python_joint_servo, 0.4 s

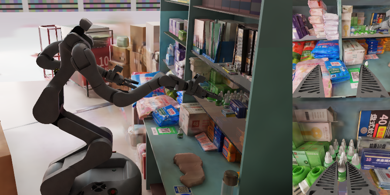R joints -23 0 -12 -90 9 -48 -6, 821 -92 330, 92 15 -37, 16 -99 -1, 25. L joints 128 -3 -9 -163 -4 17 -6, 339 261 303, 92 0 -39, -1 -100 -2, 119. Base. Camera 217 -1794 966, 8 94 -34, 100 -9 0
right.servo_j([-0.399, 0.002, -0.211, -1.575, 0.163, -0.844, -0.110])
right.gripper.move(0.025)
left.servo_j([2.233, -0.049, -0.156, -2.841, -0.076, 0.305, -0.110])
left.gripper.move(0.119)
base.move(0.000, 0.000, 0.000)

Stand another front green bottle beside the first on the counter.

right.servo_j([-0.397, 0.004, -0.213, -1.598, 0.159, -0.871, -0.114])
right.gripper.move(0.018)
